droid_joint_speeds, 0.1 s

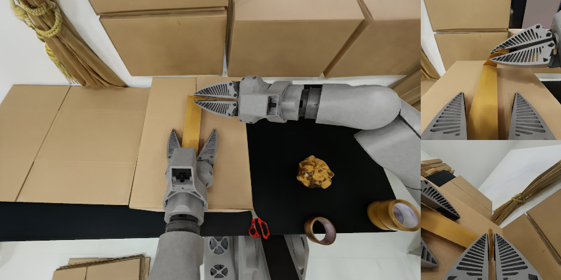R joints -30 -10 -44 -87 -16 -11 46, 606 268 327, 34 86 -37, 75 -1 66, 11. L joints 96 30 -14 -148 -51 51 29, 532 285 264, 91 0 -41, 0 -100 0, 102. Camera 321 238 698, 40 0 -91, 0 -100 0

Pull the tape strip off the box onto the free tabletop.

[0.01, 0.00, 0.00, 0.00, 0.00, 0.00, 0.00, 1.00, 0.35, -0.04, -0.39, -0.41, -0.08, -0.02, -0.11, 0.15]
